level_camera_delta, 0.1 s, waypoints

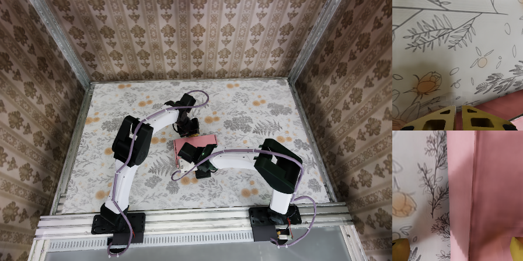R 34 908 383, -3 92 39, -15 -39 91, 74. L 7 908 531, 41 91 5, 90 -41 15, 0. Camera 935, 1 86 52, 100 -1 0

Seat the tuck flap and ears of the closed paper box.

R490498510503499504501 L503502501501502496500
